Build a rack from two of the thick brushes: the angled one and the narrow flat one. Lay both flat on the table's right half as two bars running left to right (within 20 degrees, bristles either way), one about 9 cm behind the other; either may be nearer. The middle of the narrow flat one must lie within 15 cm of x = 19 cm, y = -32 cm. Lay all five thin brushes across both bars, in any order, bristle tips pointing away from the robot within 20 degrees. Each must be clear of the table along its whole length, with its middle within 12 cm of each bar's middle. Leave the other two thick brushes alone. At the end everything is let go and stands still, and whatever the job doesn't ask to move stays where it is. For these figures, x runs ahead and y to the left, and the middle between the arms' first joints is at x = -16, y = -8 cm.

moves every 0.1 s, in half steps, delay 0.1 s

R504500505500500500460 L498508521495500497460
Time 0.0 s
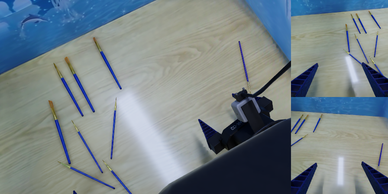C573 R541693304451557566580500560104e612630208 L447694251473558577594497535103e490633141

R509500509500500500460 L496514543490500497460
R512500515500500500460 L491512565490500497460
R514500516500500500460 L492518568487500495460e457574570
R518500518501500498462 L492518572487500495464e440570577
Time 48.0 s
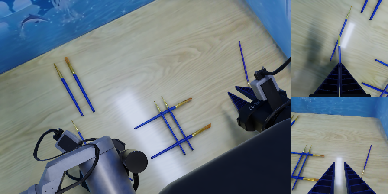C573 R551693315451557566580500560023e622628219 L475709274484596522558490581004e429631227

L558496536508522493498
L559496539508522493498
L558496536508522493498
L560498537508522493498
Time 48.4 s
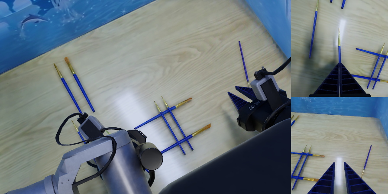C573 R551693315451557566580500560023e622628219 L488708282494595530570483570004e434632231

L560498537508522493498
L558498536508522493498e526514511
L553504536506520492498e526516507
L556510535505520489498
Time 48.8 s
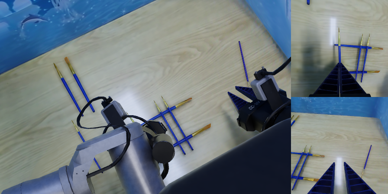C573 R551693315451557566580500560023e622628219 L500708289504594535579475556004e438633235

L546520528504516493498
L536530523505512496498
L519536512502508496498
L505536503
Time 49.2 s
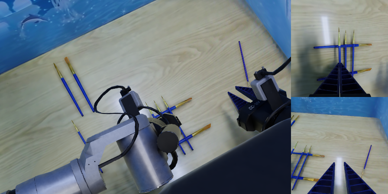C573 R551693315451557566580500560023e622628219 L509712295514592537583469546004e443635237

L501526498
L503518499
L500510500
L499508497
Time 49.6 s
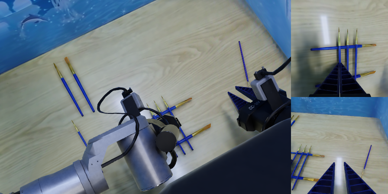C573 R551693315451557566580500560023e622628219 L509716295514592537583469546004e444637236

L501504498502500501516
L500504500499500502515
L501492498499500502511
L500480500
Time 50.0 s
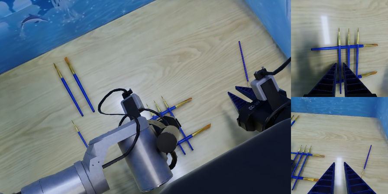C573 R551693315451557566580500560023e622628219 L509717295513592537583469546017e444637236

L502454501
L501438503
L503456504
L501486503e498504495
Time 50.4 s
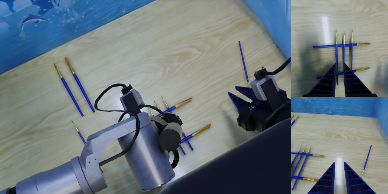C573 R551693315451557566580500560023e622628219 L509708295513592537583470546017e443634237

Le500508491
hold
hold
hold
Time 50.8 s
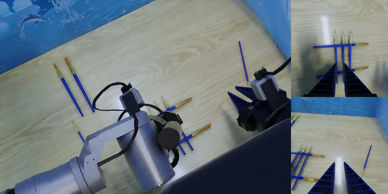C573 R551693315451557566580500560023e622628219 L509707295513592537583470546017e442634237

L479500496499500502500
L455502491499498506500
L438502486497496510500
L436500485497496510500
L431502485496498512500
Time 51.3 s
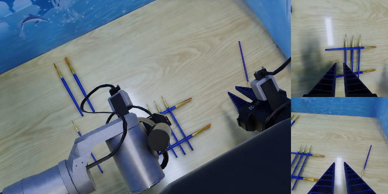C573 R551693315451557566580500560023e622628219 L500708293508593536584474548017e438633235

L429502484496498512500
L434500484497498510500e473498473
L434500484497498510500e474500471
L434502484497496510500
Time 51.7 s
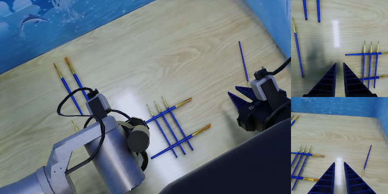C573 R551693315451557566580500560023e622628219 L486708290500594534585482549017e432631231

L431504485496496512500
L436504485496498512500
L461504489496498507500
L467506490497498505500
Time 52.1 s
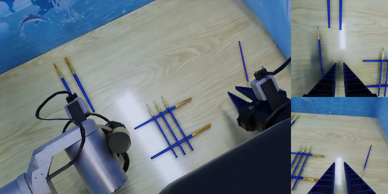C573 R551693315451557566580500560023e622628219 L473709288492594532585489552017e427629227

L463508490498500508500
L460510491498498508500
L472508493497498505500
L474508493497498505500
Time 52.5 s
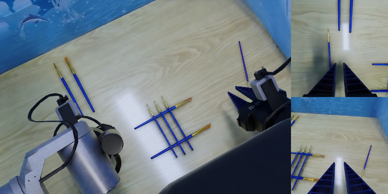C573 R551693315451557566580500560023e622628219 L467710286488594531585494553017e426628225

L479510494497500505500e500508491
L480510494497500505500e502510492
L487508495
L489506499500498504500
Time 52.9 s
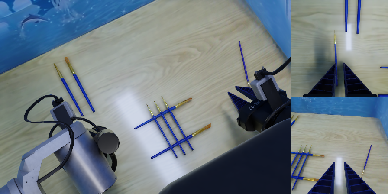C573 R551693315451557566580500560023e622628219 L463711285485594529585497553017e426629224

L487508498
L489508495498500504500
L488508496
L490504497
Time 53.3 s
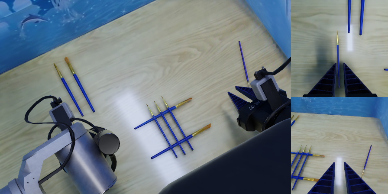C573 R551693315451557566580500560023e622628219 L461713285483594529585499553017e426629224

L494502499
hold
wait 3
L499512497
L499524497
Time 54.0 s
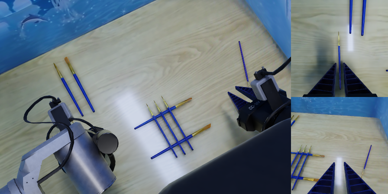C573 R551693315451557566580500560023e622628219 L460713285482594529584500554017e426629224

L502528496
L501524498
L501518498
L503512499
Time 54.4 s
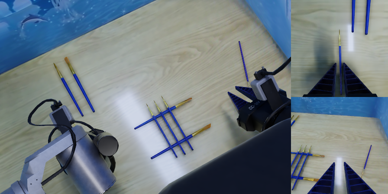C573 R551693315451557566580500560023e622628219 L460718285482594529584500554017e427631223

L503508499
L502506501
L502504501500500500483
L503502499500498500483
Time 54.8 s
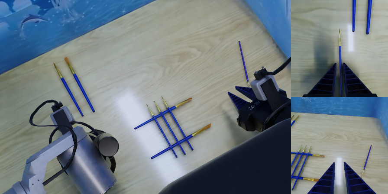C573 R551693315451557566580500560023e622628219 L460719285482594529584500554012e427631223

L505502498500500500494
L504502497
L504490497
L504478497
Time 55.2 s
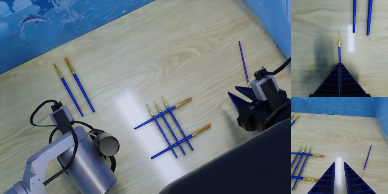C573 R551693315451557566580500560023e622628219 L460719285481594529584500554003e427631223

L504458500
L503444504
L503462504
L503486504e501502498
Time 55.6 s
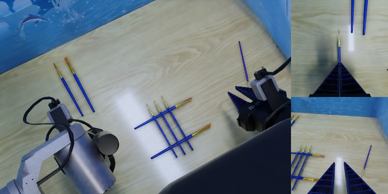C573 R551693315451557566580500560023e622628219 L460712284481594529584500554003e425629224

hold
L504498500
L504498502
L504498502
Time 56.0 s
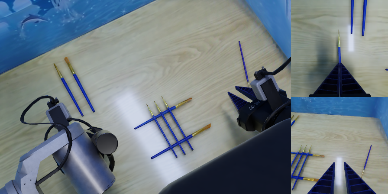C573 R551693315451557566580500560023e622628219 L460711284481594529584500554004e425629223

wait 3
L522498505501500498498
L544496507502502496497
L560494510504502493497
L563496512504502493497
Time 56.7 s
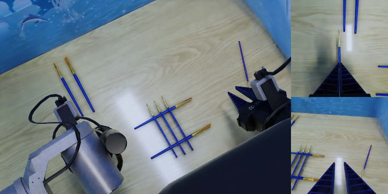C573 R551693315451557566580500560023e622628219 L466710286484594530585498553004e428630225

L570496513504504493497
L568496512503504495497
L562496511503502495497e536524514
L562496511505502496498e539526511
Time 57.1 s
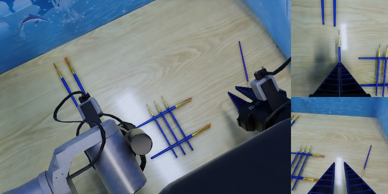C573 R551693315451557566580500560023e622628219 L480709288489594533586492551004e434634230

L567500510504502493498
L564500510504502493497
L558506510503502495498
L560512510503502495498
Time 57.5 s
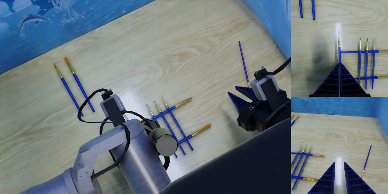C573 R551693315451557566580500560023e622628219 L494708291494593536586486549003e442638232

L551522510
L538532506502502496498
L517536502
L504536497
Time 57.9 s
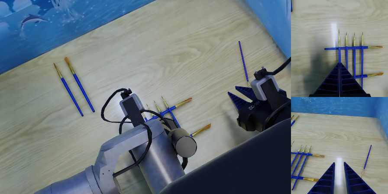C573 R551693315451557566580500560023e622628219 L504712293498592538586482547003e448641234

L498526499
L497520496
L498512499
L498508499
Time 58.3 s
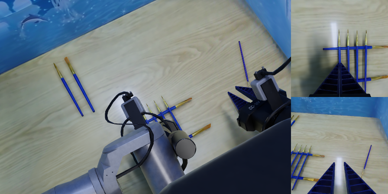C573 R551693315451557566580500560023e622628219 L504716292498592538586482547003e450642233

L498504499500500500516
L498504499500500500516
L498494499499500502511
L496482498
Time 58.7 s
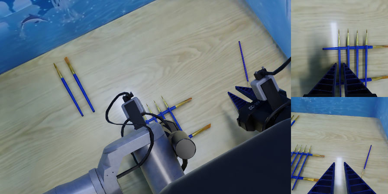C573 R551693315451557566580500560023e622628219 L504717292498593538586483547017e450642233

L502456501
L501438503
L500458504
L499486502
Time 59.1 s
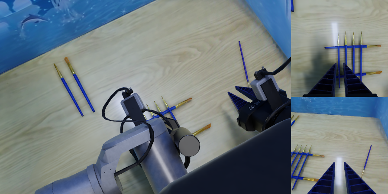C573 R551693315451557566580500560023e622629219 L504709292497593538587483547018e449640235

hold
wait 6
R510512516494508495500 L496486495
R522524532487516491500 L492472494
R525526549485520490500 L478470486498500504500
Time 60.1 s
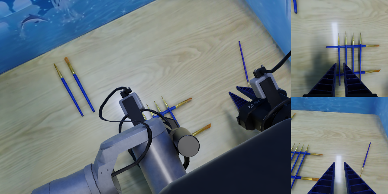C573 R553695316455561565582500557023e620631220 L503706291497593537586484547018e447639235

R531532554481524488500 L467474476496500507500
R530532556481526488500 L456484466495500509500
R530530556480524490500 L454492463495500509500
R531532554478524491500 L450500461495500511500e464482491
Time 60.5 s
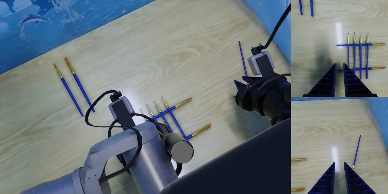C573 R559702326471573562591500542023e614642230 L496702286492593535587489548018e443637234

R528530550480524492500 L457502462495500509500e467478494
R517518533487516495500 L471500478499502506500
R513516527488514496500 L480502483498502504500
R515518523486514497500 L480502485498502504500
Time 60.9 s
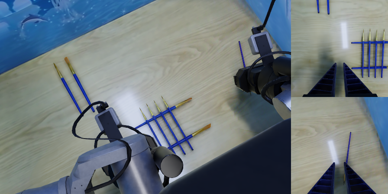C573 R564707334484582555596500528023e609648243 L488702280487594532587495549018e437634232

R512516524488514496500 L481504484497500505500
R512514520490512497500 L487502486e488480510
R507508513494506499500 L492502494e488474514
R506506510494506499500 L492498498
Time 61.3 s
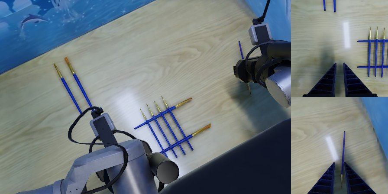C573 R567710338490587549598500520023e605650251 L484703277485594531587498549018e435632232

R506508510492508498500 L494500495499502502500
R503508511494506499500 L494500495
R504506509494506499500 L493500496
R507508508494508499500 L493502496499500502500e495480513
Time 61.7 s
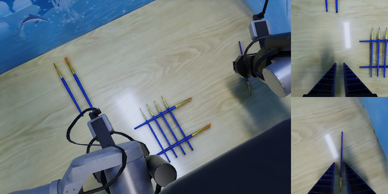C573 R568712340493589545599500516023e604651255 L483703276484594530587499548018e433630233

R506506510494508499500 L494502495e495476518
R505506507496504500500 L494500499
R500502504
R502500501
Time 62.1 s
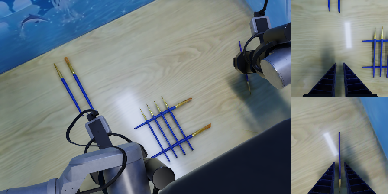C573 R569713341495590542599500512023e602651258 L482703275484594530587500549018e432627234

hold
hold
Re521486515
Re544470527
Re551460533
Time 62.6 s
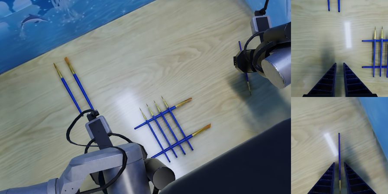C573 R569713342495590543599501512023e605649260 L482703275484594530587500548018e432627234

R499502497e548456538
Re550448543
R502502496e551440549
R502502496e549436554
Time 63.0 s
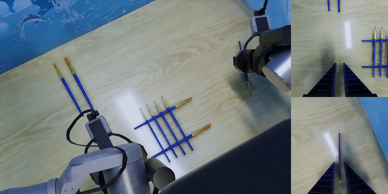C573 R568713342494590543599500512023e613642266 L482703275484594530587500548018e432627234

R505504496e543430556
R507504495e540426559
R510504494e533424559
R510504494e527422561
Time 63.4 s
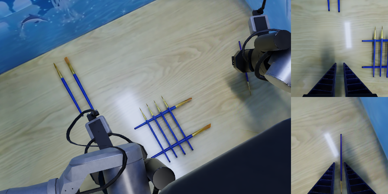C573 R567712342494590543599500513023e619633273 L482703275484594530588500548018e432627234

R512504495e518438548
R514502494
R512502495
R508502497
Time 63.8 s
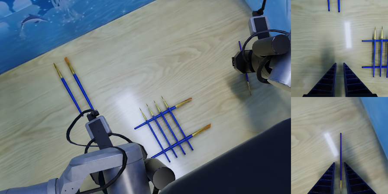C573 R568713341494590543599500513023e621626279 L482703275484594530588500548018e432627234

R504500500
R504500500
hold
hold
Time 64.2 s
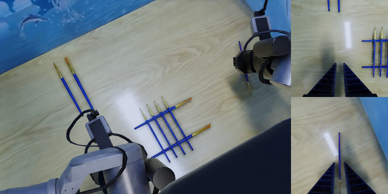C573 R569713341495590543599500512023e622624280 L482703275484594530588500548018e432627234

hold
hold
hold
R500504500
R500510500
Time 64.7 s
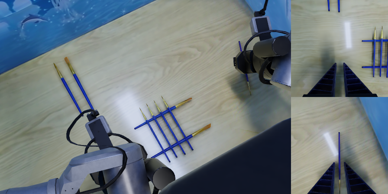C573 R569713341495590542599500512023e622624281 L482703275484594530588500548018e432627234

R500510500
R499510497500502500500
R498510499
R499508497
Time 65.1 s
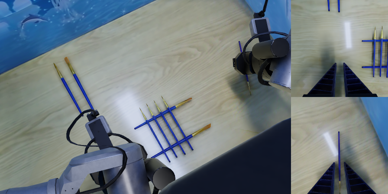C573 R569715341495590542599500511023e622625280 L482703275484594530588500548018e432627234

R500508500
R500512500
R500514500
R500508500
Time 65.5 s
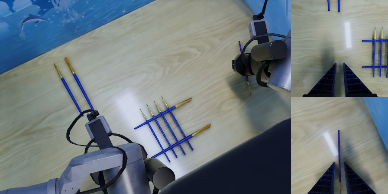C573 R569717341495590542599500511023e621626280 L482703275484594530588500548018e432627234

R498506499
R497508501
R500508500
R500508500
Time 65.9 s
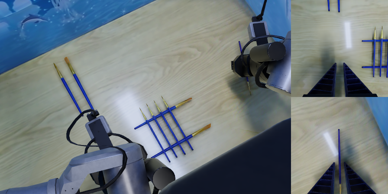C573 R569718341495590542599500511023e621627280 L482703275484594530588500548018e432627234

R501510498
R502512496
R500500500
R500500500500500500500
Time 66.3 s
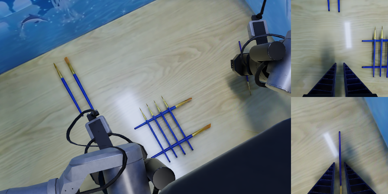C573 R568718342495590543599500511023e620627280 L482703275484594530588500548018e432627234

hold
hold
hold
hold
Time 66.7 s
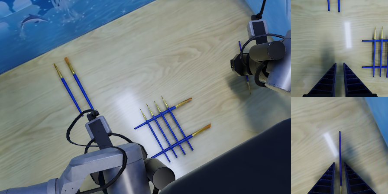C573 R568718342495590543599501511023e620627280 L482703275484594530588500548018e432627234

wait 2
R503502499
R504502500
R504504502
R502504501
R502504501
R500506500
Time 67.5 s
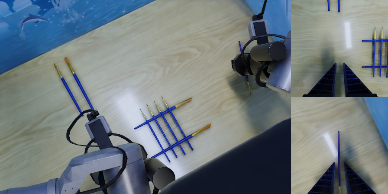C573 R569718342495590544599500511023e621627280 L482703275484594530588500548018e432627234

R499506497
R500500500
hold
hold
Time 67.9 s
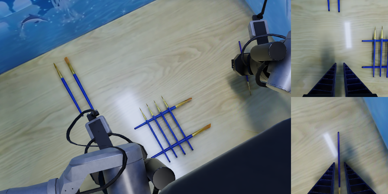C573 R569718342495590544599500511023e621627280 L482703275484594530588500548018e432627234

hold
hold
hold
R500502500500500500478
R500502500500500500478
